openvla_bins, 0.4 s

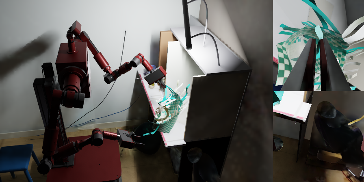R 25 322 1613, 91 25 32, 24 30 -92, 92. L 209 -35 1926, 63 75 22, 69 -41 -59, 5. Camera 1291, 0 -83 -56

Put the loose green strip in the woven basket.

128 128 128 128 128 128 254 133 143 127 118 137 123 0
